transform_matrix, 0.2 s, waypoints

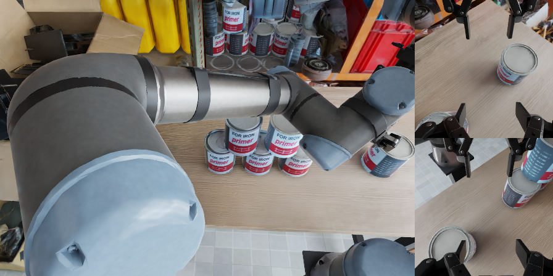R 425 -439 204, -37 32 -87, 65 76 0, 76. L 325 -353 202, 38 -32 -87, -65 -76 0, 76. Camera -109 4 754, 60 6 -80, 6 -100 -3
right matrix: -0.663 0.648 -0.374 0.425 0.563 0.761 0.322 -0.439 0.494 0.002 -0.870 0.204; gripper: 0.076
left matrix: 0.660 -0.648 0.380 0.325 -0.563 -0.762 -0.320 -0.353 0.497 -0.003 -0.868 0.202; gripper: 0.076

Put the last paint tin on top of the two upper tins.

right matrix: -0.654 0.656 -0.377 0.423 0.569 0.754 0.327 -0.480 0.499 -0.001 -0.867 0.177
left matrix: 0.654 -0.656 0.376 0.324 -0.569 -0.755 -0.326 -0.394 0.498 -0.001 -0.867 0.178
